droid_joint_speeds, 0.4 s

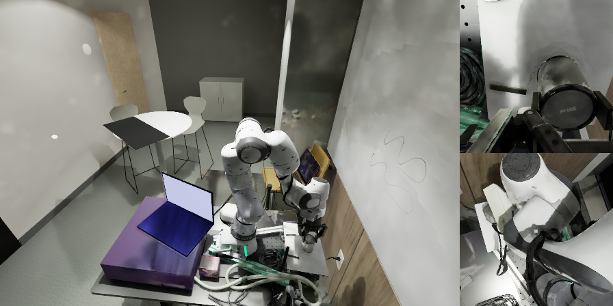R joints 22 -14 -19 -166 -31 147 115, 332 9 142, 0 -18 -98, 100 9 -2, 58. Camera 26 -770 1091, -11 85 -51, 99 13 0

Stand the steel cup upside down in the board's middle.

[0.06, 0.04, 0.04, 0.02, 0.04, 0.02, -0.03, 0.80]
